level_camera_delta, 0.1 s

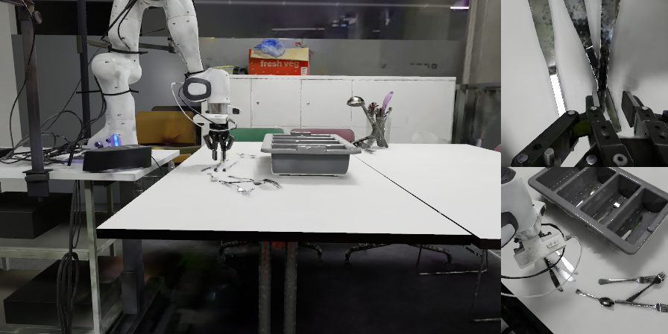R -124 238 1466, 0 100 -1, -93 0 37, 29. Camera 266, 0 18 98, 100 0 0

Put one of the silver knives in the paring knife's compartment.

R508511501500500499499
